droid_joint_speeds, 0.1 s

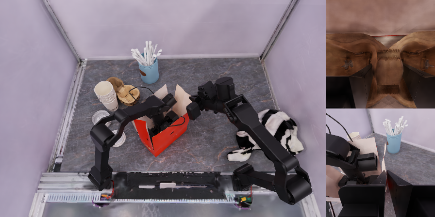R joints 27 68 61 -26 -19 -3, 297 -88 256, 54 66 -52, 70 -70 -15, 1. L joints -43 113 77 -55 13 96, 232 38 27, -17 -15 -97, -66 75 0, 47. Camera -150 0 971, 49 4 -87, 1 -100 -4

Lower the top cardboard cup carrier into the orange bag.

[0.00, 0.00, 0.00, 0.00, 0.00, 0.00, 1.00, 0.02, -0.09, 0.07, -0.11, -0.14, -0.02, 0.44]
